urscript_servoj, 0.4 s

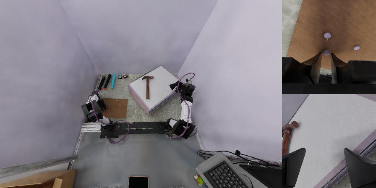R joints -24 62 51 -12 -31 21, 341 -351 252, 93 15 -33, -4 -85 -52, 87. L joints 27 89 49 -49 -1 -1, 189 401 23, 1 1 -100, 47 -88 0, 20. Camera -170 18 977, 51 -3 -86, -2 -100 3
servoj([-0.4254, 1.0853, 0.8950, -0.2136, -0.5451, 0.3648]) # right
rq_move(0) # right
servoj([0.4744, 1.5593, 0.8576, -0.8596, -0.0089, -0.0172]) # left
rq_move(197) # left

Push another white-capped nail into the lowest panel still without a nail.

servoj([0.4755, 1.5681, 0.8491, -0.8298, -0.0053, -0.0128]) # left
rq_move(199) # left
